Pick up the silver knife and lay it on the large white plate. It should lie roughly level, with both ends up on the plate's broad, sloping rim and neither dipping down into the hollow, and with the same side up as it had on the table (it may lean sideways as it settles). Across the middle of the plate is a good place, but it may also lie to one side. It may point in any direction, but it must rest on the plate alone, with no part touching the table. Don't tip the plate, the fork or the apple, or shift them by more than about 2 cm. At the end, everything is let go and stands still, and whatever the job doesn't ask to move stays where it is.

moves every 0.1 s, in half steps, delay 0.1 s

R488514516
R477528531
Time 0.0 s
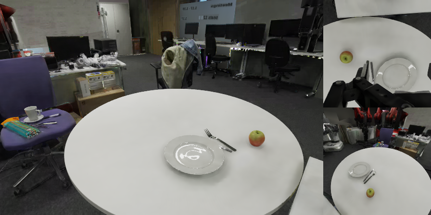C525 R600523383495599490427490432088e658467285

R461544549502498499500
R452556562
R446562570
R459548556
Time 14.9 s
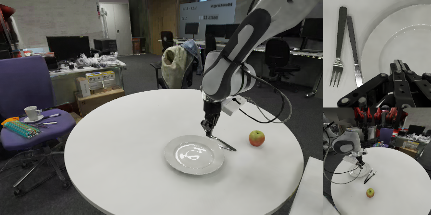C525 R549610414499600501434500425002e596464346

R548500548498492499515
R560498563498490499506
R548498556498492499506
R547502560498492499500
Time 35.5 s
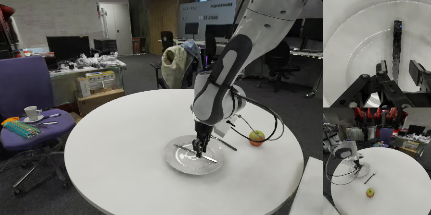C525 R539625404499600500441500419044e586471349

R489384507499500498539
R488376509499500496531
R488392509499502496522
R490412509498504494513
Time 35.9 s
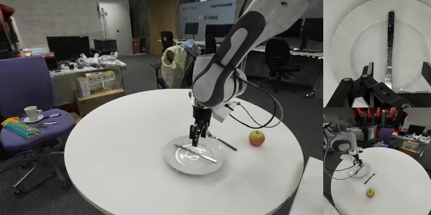C525 R536608405497600500442498419083e593464343

R492440510500504494500
R495460512500504492500
R499480513502504491500
R501492512502504491500
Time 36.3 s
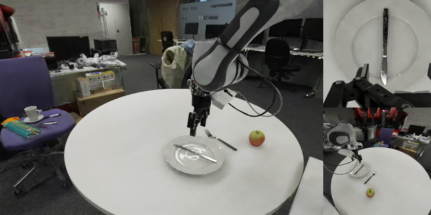C525 R534600405496600499442497419088e598461340

R503496512502504491500
R503498512500502492500
R503498512500502492500
R503498512500502492500
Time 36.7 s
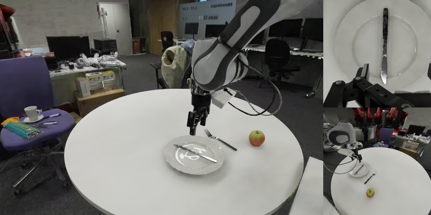C525 R534600405497600499442498419088e598461339

R501498510500504494500
R498502509
R497506505
R499508502
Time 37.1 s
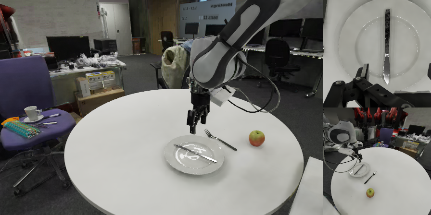C525 R535599406500600499440499420088e598461340

R499508502
R499506502
hold
hold
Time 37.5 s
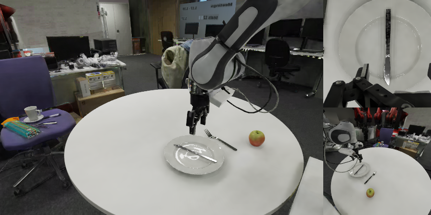C525 R535600406500600499440500420088e597461340

hold
hold
hold
hold
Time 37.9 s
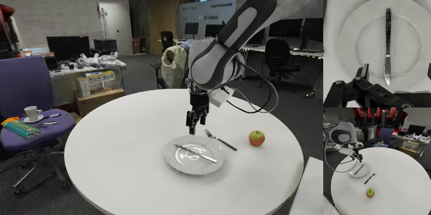C525 R534600407500600499440500420088e597461340

hold
hold
hold
hold
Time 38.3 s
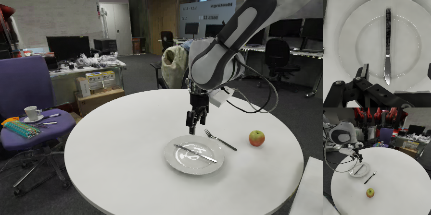C525 R534600407500600499440500420088e597461340

hold
hold
hold
hold
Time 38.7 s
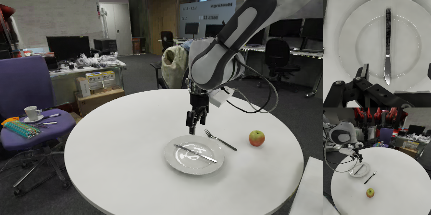C525 R534600407500600499440500420088e597461340

done
